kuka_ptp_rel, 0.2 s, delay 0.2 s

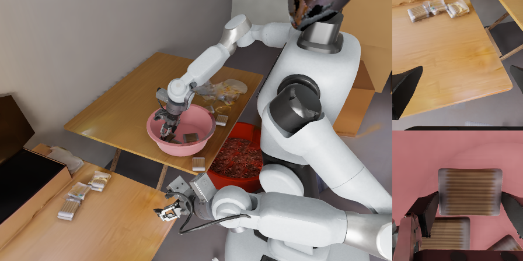R joints 13 65 -78 82 143 -13 58, 532 -79 17, 25 -3 -97, -11 -99 1, 70. L joints 121 -70 -71 -136 -27 27 28, 293 341 182, 79 -20 -58, -24 -97 0, 98. Camera -51 834 970, 33 -69 -65, -90 -43 0

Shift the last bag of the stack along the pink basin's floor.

R: PTP_REL {A1 0.13, A2 -0.04, A3 0.08, A4 0.11, A5 0.05, A6 -0.14, A7 0.13}
R: GRIP(83.8)
